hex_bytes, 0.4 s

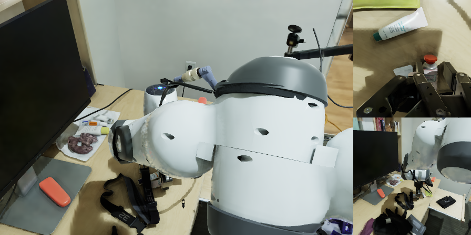R -38 764 609, 1 100 0, 23 -1 -97, 34. Camera 779, 0 64 77, 100 0 0

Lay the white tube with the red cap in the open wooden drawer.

8027FE7FE80E8077FDFFF
